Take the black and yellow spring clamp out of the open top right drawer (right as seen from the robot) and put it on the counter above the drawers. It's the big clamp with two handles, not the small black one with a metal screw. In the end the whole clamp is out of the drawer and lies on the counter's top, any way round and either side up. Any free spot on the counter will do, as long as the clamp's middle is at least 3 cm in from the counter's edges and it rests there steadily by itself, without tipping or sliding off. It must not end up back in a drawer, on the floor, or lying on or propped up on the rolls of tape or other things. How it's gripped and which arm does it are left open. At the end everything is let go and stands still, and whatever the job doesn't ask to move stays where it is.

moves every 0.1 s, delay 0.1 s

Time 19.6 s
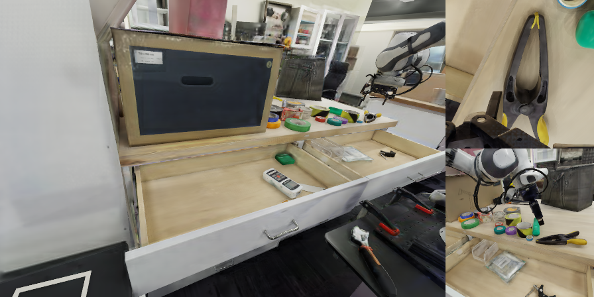C528 R718552515519595525421500561085e687464384

hold
hold
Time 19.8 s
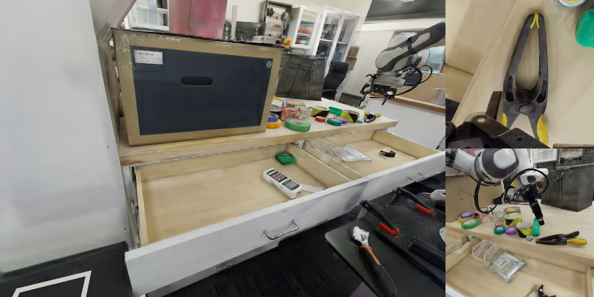C528 R718553515519595525421500561085e687464384

hold
hold
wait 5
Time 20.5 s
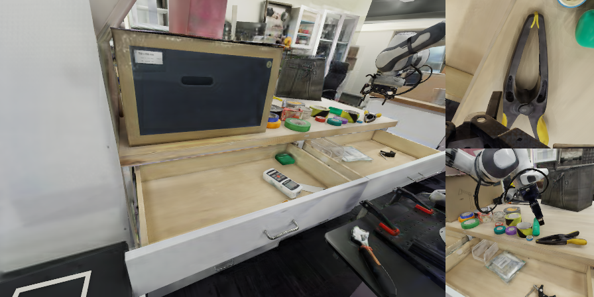C528 R718553515519595525421500561085e687464384

hold
hold
